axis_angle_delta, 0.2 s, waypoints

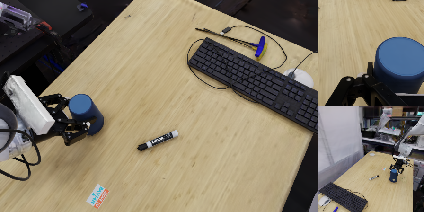R 467 20 88, 7 84 -54, 99 -13 -8, 70. Camera 819 -70 696, -31 33 -89, 75 66 -1

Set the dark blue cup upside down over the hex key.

position: 2.0 -0.1 1.2; rotation: 0.52 -0.82 -0.24 4.1; gripper: 2.9
